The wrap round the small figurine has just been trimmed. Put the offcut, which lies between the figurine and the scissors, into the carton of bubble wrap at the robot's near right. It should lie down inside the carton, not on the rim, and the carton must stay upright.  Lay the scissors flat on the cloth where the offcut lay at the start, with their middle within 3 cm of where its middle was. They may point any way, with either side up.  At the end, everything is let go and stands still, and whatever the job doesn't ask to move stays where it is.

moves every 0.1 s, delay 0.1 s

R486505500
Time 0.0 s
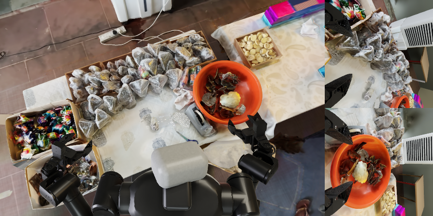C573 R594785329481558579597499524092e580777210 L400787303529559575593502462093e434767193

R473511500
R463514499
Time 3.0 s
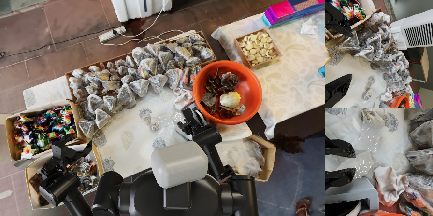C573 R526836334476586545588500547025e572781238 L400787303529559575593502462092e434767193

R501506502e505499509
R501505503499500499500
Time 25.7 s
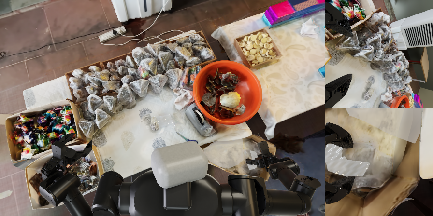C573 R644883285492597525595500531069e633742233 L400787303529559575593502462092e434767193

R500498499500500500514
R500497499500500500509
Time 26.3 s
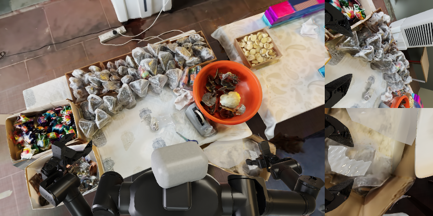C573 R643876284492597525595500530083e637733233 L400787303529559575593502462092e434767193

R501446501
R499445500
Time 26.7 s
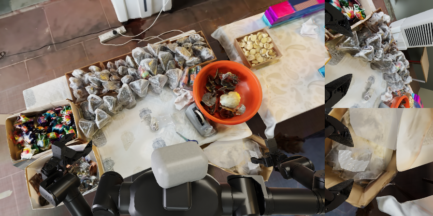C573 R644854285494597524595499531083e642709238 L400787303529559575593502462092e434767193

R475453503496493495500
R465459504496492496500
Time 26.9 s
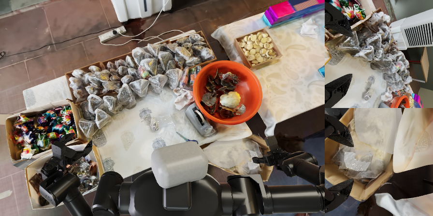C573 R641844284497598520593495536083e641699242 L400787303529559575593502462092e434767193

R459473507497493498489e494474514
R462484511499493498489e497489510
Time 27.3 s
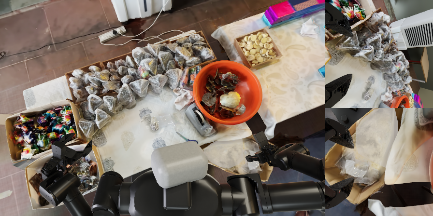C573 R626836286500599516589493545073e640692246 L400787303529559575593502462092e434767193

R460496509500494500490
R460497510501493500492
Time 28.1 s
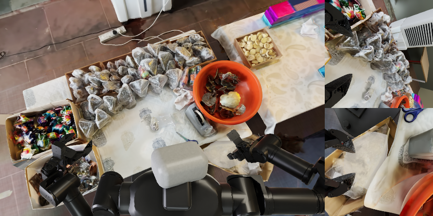C573 R596836289499599515580492560049e641718238 L400787303529559575593502462092e434767193

R460495514504494503488
R460496512504494504490
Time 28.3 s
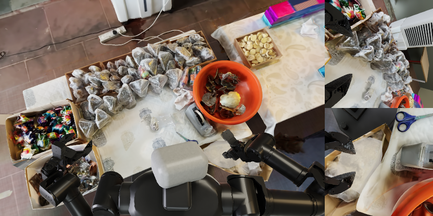C573 R589835291496598517577492563044e639727236 L400787303529559575593502462092e434767193

R461497510503494504492
R462497509503494503500
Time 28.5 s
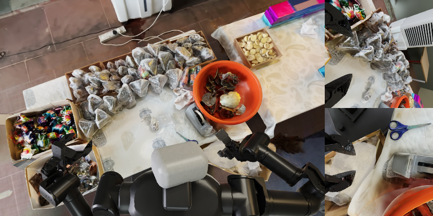C573 R581835293493598519574493566038e636734236 L400787303529559575593502462092e434767193

R461496510504494504500
R461496509503495505500
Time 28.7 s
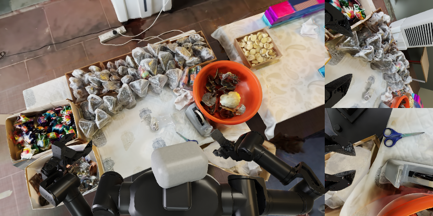C573 R573834294490597521572493569037e634740237 L400787303529559575593502462092e434767193

R462497508503495505500
R462498509503495505500
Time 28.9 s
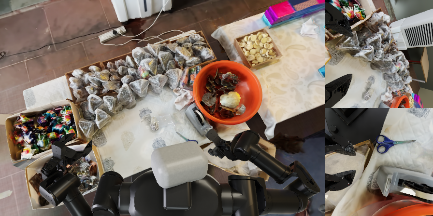C573 R566834296486597522570494571037e631745239 L400787303529559575593502462092e434767193

R463498507503495505500
R462498508502495506500e491511514
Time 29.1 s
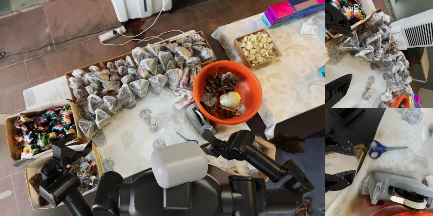C573 R559834297482596523568495573037e629748241 L400787303529559575593502462092e434767193

R463499509502496506500e491509516
R468499510502497505500
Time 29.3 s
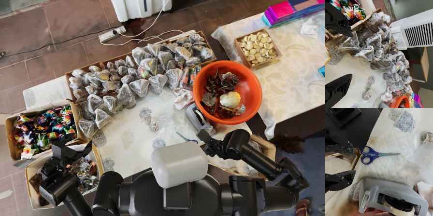C573 R551833298477594524566497575037e626751243 L400787303529559575593502462092e434767193

R479499507502498503500
R484500508501498503500
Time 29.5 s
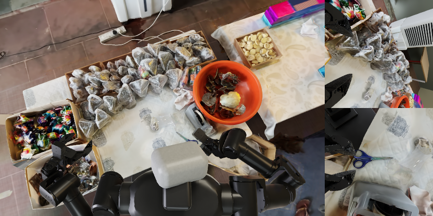C573 R546833300474593525564498576037e625753245 L400787303529559575593502462092e434767193

R485501509501499503500
R485501509
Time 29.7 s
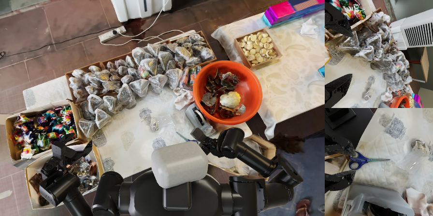C573 R543833302472593525564498577037e623754246 L400787303529559575593502462092e434767193

R488501507500499501500e496501512
R491501506500499501500e500497512
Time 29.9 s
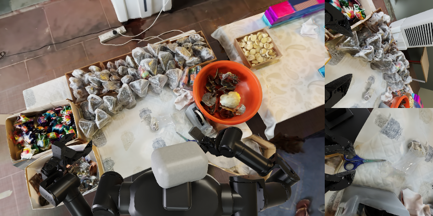C573 R539834302471592525563500577037e622755248 L400787303529559575593502462092e434767193

R495500507
R496500504501500501500
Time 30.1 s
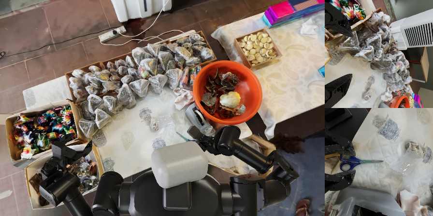C573 R539834304471592525563499578037e621755250 L400787303529559575593502462092e434767193

R494500504
R496501502
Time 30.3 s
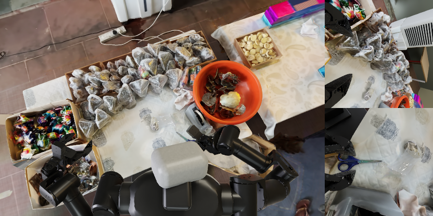C573 R537834305470592526563499577037e621755250 L400787303529559575593502462092e434767193

R495501502500499501500e500498507
R496500504e501496508
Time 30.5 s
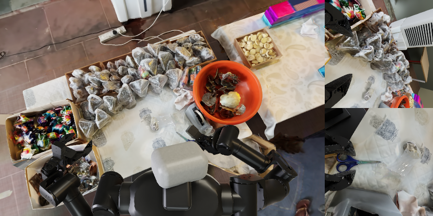C573 R536834305469591526563500578037e621755251 L400787303529559575593502462092e434767193

R499500502
hold
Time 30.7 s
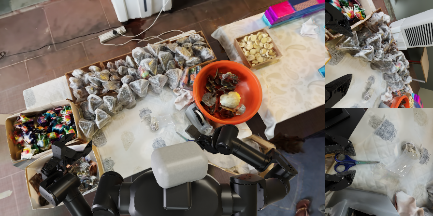C573 R536834305469592525562500578037e621755252 L400787303529559575593502462092e434767193

hold
hold
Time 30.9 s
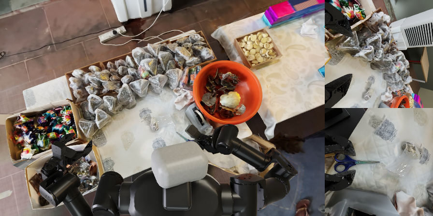C573 R536834305469592525562500578037e621755253 L400787303529559575593502462092e434767193

R496510503
R491521506
R491523504
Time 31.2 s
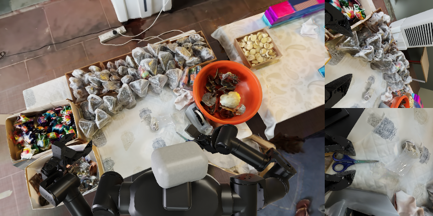C573 R534838307469591526563499578037e619756253 L400787303529559575593502462092e434767193

R493519503
R496513503
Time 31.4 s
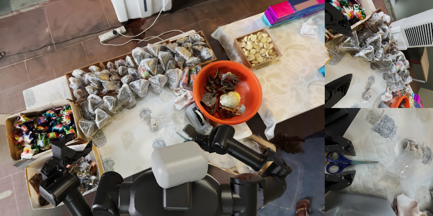C573 R533842308469591526563499578037e617758254 L400787303529559575593502462092e434767193

R496509502
R498505501500499500494
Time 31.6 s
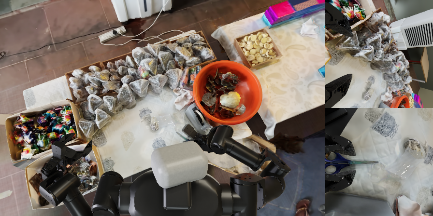C573 R532844308469592526563500578037e617759254 L400787303529559575593502462092e434767193

R499502500500499500494
R500500501500500500465
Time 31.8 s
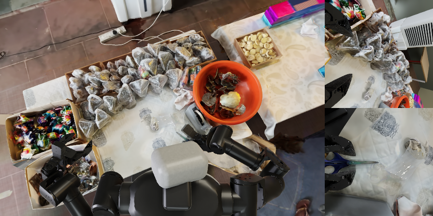C573 R532844308469592525562500578033e616759254 L400787303529559575593502462092e434767193

R500500501500500500467
R500500501500500500477
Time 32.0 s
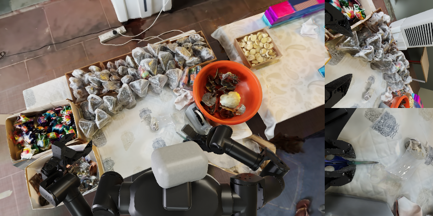C573 R532844308469592525562500578011e616759254 L400787303529559575593502462092e434767193

R500500501500500500490
R500500500500500500490
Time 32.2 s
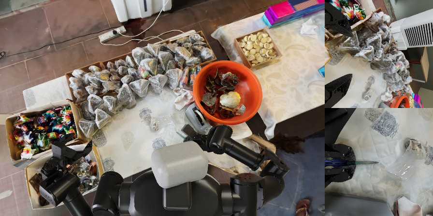C573 R532844308469592525562500578011e616759254 L400787303529559575593502462092e434767193

R500500500500500500490
R500495500
R500490500
R499479501
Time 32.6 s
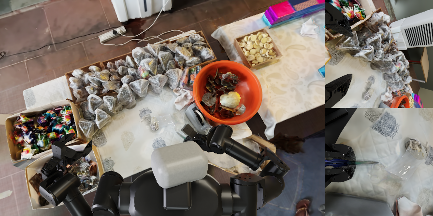C573 R532843308469592525562500578011e616759255 L400787303529559575593502462092e434767193

R500472502
R500480504
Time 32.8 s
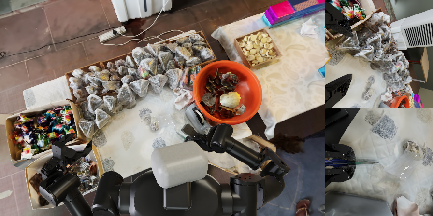C573 R532838307469592524562500578011e616758255 L400787303529559575593502462092e434767193

R500493504
hold
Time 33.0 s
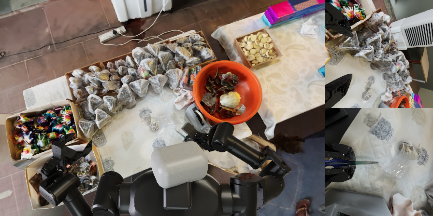C573 R531836308469592525562500578011e617758255 L400787303529559575593502462092e434767193

hold
R500497513500504500490
R500494526500507500490
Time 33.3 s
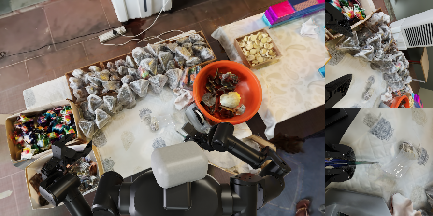C573 R532836309469592525563500577011e615759256 L400787303529559575593502462092e434767193

R498493536501510501490
R498494536501512500490
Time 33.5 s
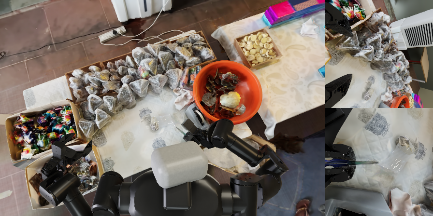C573 R531834316471591528568500573011e612761258 L400787303529559575593502462092e434767193

R495498535500513500490
R491500536500514501490e479506519
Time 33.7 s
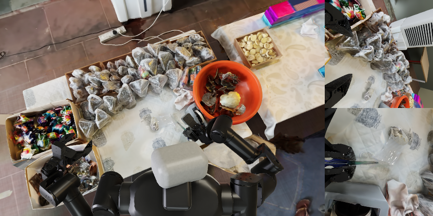C573 R530834323474592530575499566011e608763260 L400787303529559575593502462092e434767193

R492501534500513501490e482502520
R494508527500508500490
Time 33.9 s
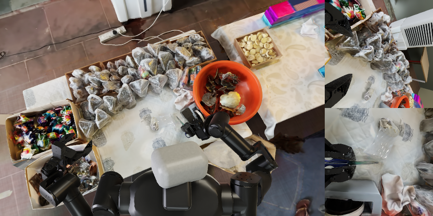C573 R529834330476591533581500559011e604764263 L400787303529559575593502462092e434767193

R493513520499504500490
R494514514499503499490
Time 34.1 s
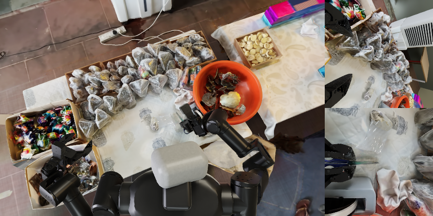C573 R528837334477592533583500556011e601765266 L400787303529559575593502462092e434767193

R495510512
R496508509500502500490e496498508
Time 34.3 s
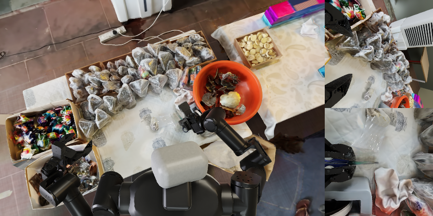C573 R526839337478592534584500555011e599765268 L400787303529559575593502462092e434767193

R497506508
R499507503
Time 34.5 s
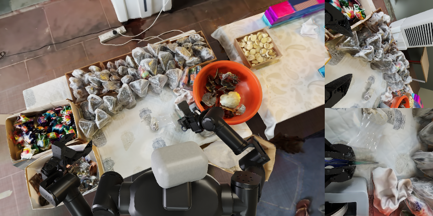C573 R526840339479592534585500553011e598764269 L400787303529559575593502462092e434767193

R500507501
R499507499
